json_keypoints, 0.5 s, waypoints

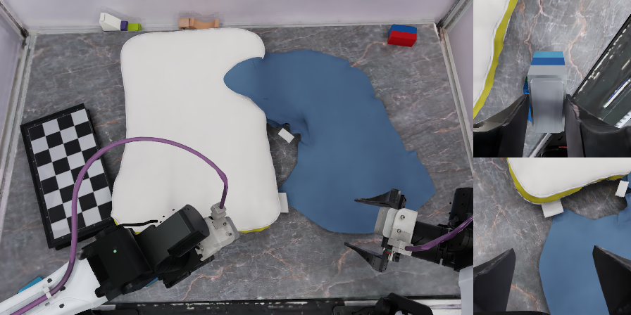R 179 -220 183, 36 85 -39, 93 -29 22, 77. L 123 100 116, 13 -31 -94, -88 -47 3, 31. Camera 57 -14 884, 34 1 -94, -2 -100 -1
{"right": {"points": [135.3, -321.6, 229.4, 133.6, -205.4, 172.4, 223.6, -233.9, 194.1]}, "left": {"points": [107.5, 137.3, 228.8, 100.8, 88.3, 116.5, 146.1, 112.4, 115.1]}}

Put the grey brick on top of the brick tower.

{"right": {"points": [135.3, -321.7, 229.5, 133.1, -205.5, 172.1, 224.0, -234.2, 194.0]}, "left": {"points": [119.9, 197.0, 235.9, 117.9, 153.4, 123.7, 135.2, 163.2, 121.4]}}
